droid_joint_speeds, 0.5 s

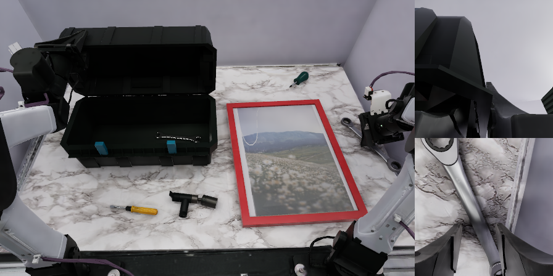R joints -34 113 68 -17 -12 -39, 368 -532 22, 51 -9 -85, 10 -98 16, 42. L joints 6 95 55 50 7 -92, 506 305 318, 99 -2 16, -16 0 99, 17. Camera -115 0 707, 60 -1 -80, -3 -100 -1

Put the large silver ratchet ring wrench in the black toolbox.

[0.00, 0.00, 0.00, 0.00, 0.00, 0.00, 0.50, 0.00, 0.00, 0.00, 0.00, 0.00, 0.00, 0.87]
